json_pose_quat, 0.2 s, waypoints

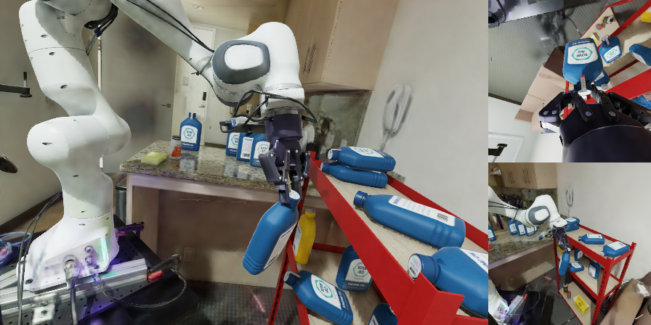R 227 -453 157, -7 -37 -92, 99 -16 -1, 37. Camera -196 -661 342, 75 61 -27, 66 -74 15
{"arm": {"position": [0.227, -0.453, 0.157], "rotation": [0.121, 0.747, 0.635, -0.152], "gripper": 0.037}}

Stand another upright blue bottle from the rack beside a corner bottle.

{"arm": {"position": [0.245, -0.416, 0.164], "rotation": [0.151, 0.701, 0.679, -0.159], "gripper": 0.000}}
